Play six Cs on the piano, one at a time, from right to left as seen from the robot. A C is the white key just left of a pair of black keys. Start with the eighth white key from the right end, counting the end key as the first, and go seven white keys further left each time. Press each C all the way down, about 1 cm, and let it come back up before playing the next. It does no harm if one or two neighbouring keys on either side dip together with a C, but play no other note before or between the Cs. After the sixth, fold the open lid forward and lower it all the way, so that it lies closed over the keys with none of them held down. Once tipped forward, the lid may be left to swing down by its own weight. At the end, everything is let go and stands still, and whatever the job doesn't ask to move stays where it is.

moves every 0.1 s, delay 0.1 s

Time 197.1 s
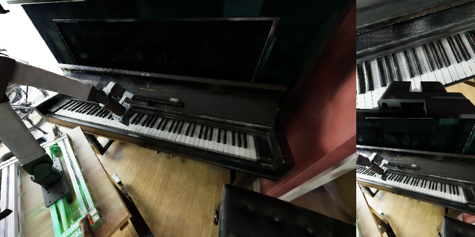C544 R425629377526589537582501442000

R499516503496499502500
R503514504497500501500
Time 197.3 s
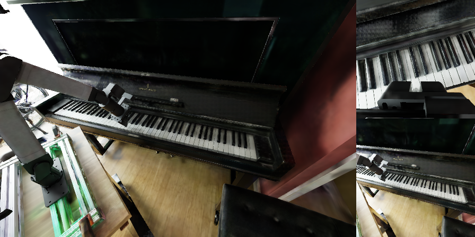C544 R422633377523591535583501444000

R506510506498500500500
R500500500500500500500
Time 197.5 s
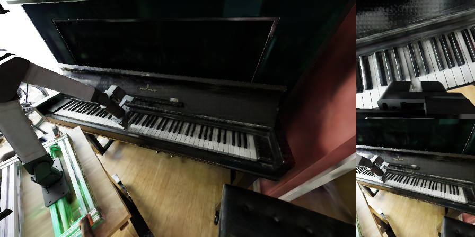C544 R422634376522592533583501444000

hold
hold
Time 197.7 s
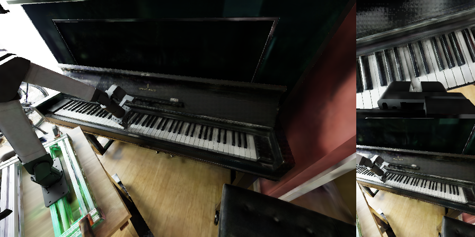C544 R422634376521592532583501444000

hold
R502491502504500497500
R504482505507500495500
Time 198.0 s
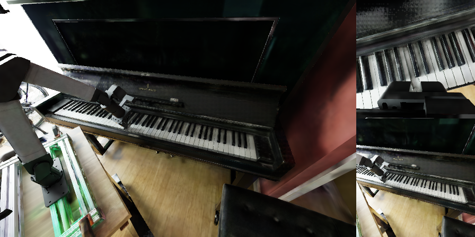C544 R422634376521592532583501444000

R497468507510498493500
R490453510514496491500
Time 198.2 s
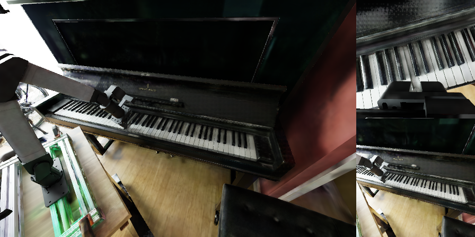C544 R421634376522592534583501444000

R467457520513487492500
R444469528510480494500
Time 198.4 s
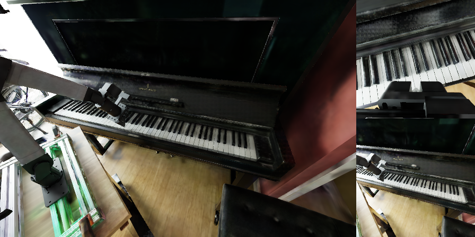C544 R419628376524589539584501446000

R426487532505473497500
R419498530501472498500
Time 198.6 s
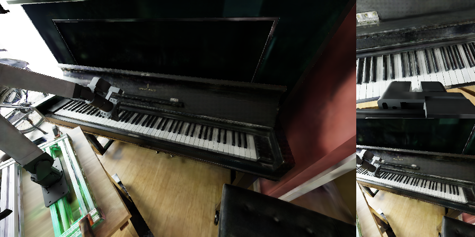C544 R408623381521586546591501458000

R434502525500477499500
R448505522500482499500
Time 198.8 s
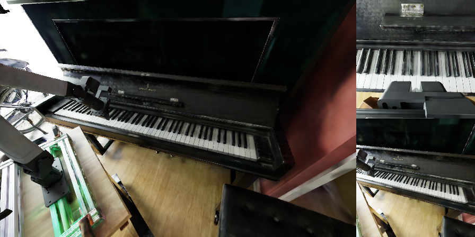C544 R394624386512587548597501474000

R472506518499490499500
R489503517501495499500
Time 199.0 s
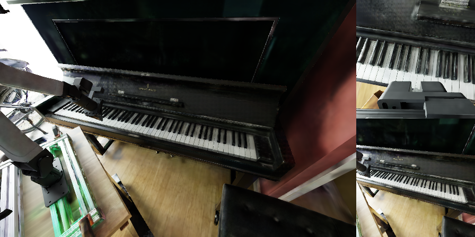C544 R384627387506589546599501485000

R499495518503499498500
R502491516505500498500
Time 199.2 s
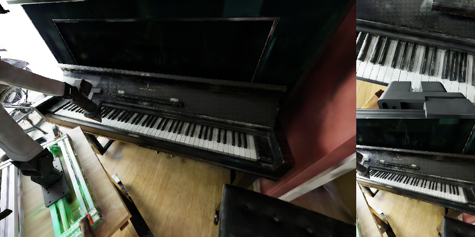C544 R382630387505590544599501487000

R503489516505500498500
R503489515505500498500
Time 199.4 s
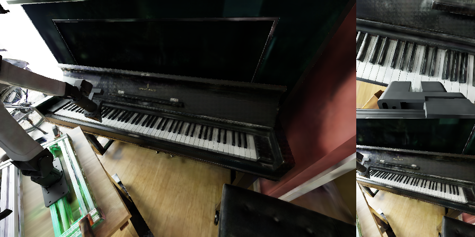C544 R382630387505590543599501487000

R503489515505500498500
R503490514505500498500
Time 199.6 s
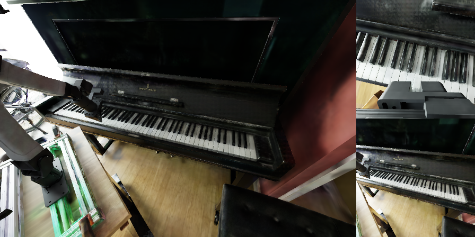C544 R382630388505590544599501487000

R503491512505500499500
R502494508503500499500
